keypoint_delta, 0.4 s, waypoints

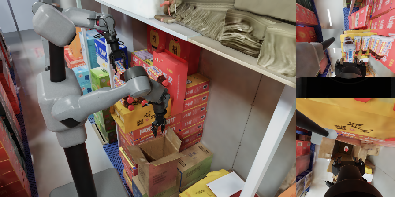R 64 951 1022, 0 100 0, 74 0 68, 62. L -168 590 1194, 21 94 -25, 87 -6 48, 56. Camera 1428, 0 55 83, 100 0 0

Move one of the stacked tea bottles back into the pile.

R500500500500500500500500500 L523509518493496485525495500
